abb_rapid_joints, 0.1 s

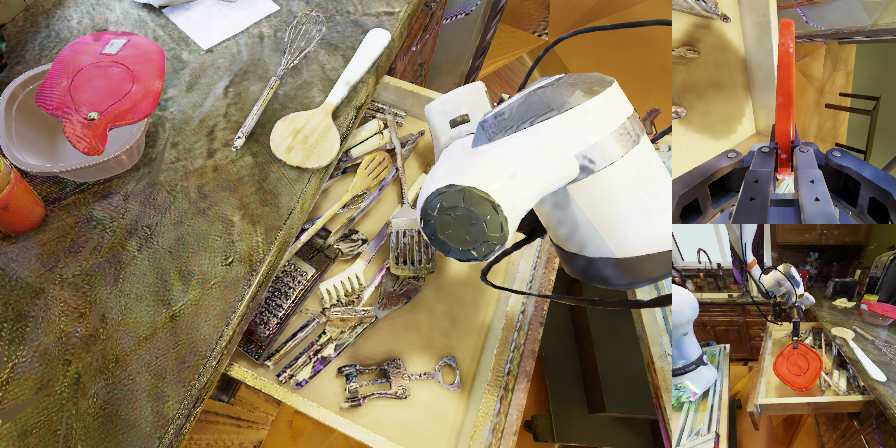R joints 55 10 -48 -136 -40 106 54, 390 -123 18, -33 -75 -58, -26 -52 82, 11. Camera 593 288 514, 3 -45 -89, -100 -7 0
MoveAbsJ [55.3,10.5,-48.1,-135.6,-39.8,105.9,54.4], vmax, fine, tool0;
g_MoveTo 11.1;

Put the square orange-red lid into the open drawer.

MoveAbsJ [53.4,15.6,-47.3,-137.6,-36.2,112.2,54.8], vmax, fine, tool0;
g_MoveTo 0.2;
